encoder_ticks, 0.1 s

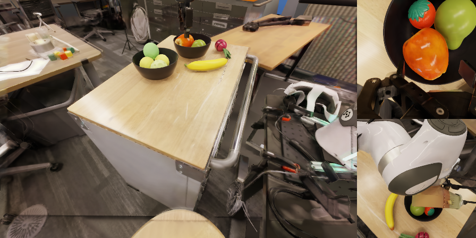R joints -9 25 -10 -95 6 120 -58, 639 -199 84, 1 1 -100, -59 81 0, 83. Camera 370 446 305, 29 -61 -74, -91 -41 -2
1945,2338,1935,970,2112,3415,1391,83

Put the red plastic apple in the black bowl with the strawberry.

1950,2287,1925,986,2095,3343,1407,83
